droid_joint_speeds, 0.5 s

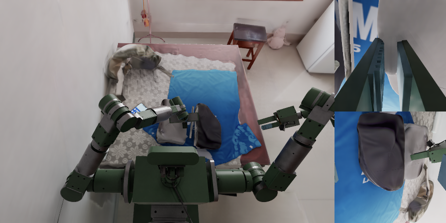R joints 55 76 -137 -102 -138 96 108, 275 -476 235, -3 79 -61, -4 61 79, 82. L joints 127 -121 -125 -84 23 -29 -67, 375 -99 88, 39 -15 -91, -3 98 -17, 9. Camera -115 30 1073, 48 -2 -88, 0 -100 2

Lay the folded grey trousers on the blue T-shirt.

[0.00, 0.00, 0.00, 0.00, 0.00, 0.00, 0.00, 0.04, 0.08, 0.01, -0.06, 0.05, 0.25, -0.03, -0.21, 1.00]
